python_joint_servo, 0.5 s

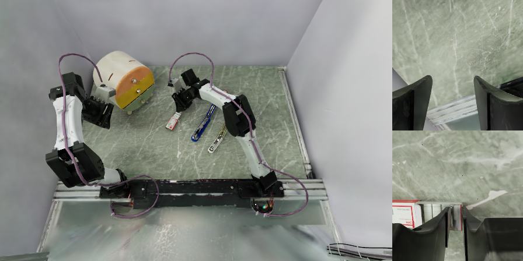R joints 34 140 115 -33 -30 -15, 420 74 26, 10 67 -74, 87 -42 -26, 15. L joints 19 81 78 -74 13 43, 246 377 178, 29 -15 -94, -42 -91 2, 52. Camera -185 -7 936, 46 -1 -89, -1 -100 1
right.servo_j([0.599, 2.449, 2.003, -0.569, -0.524, -0.269])
right.gripper.move(0.015)
left.servo_j([0.339, 1.413, 1.354, -1.290, 0.233, 0.750])
left.gripper.move(0.052)

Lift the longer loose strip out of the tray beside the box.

right.servo_j([0.574, 2.489, 2.068, -0.619, -0.603, -0.244])
right.gripper.move(0.013)
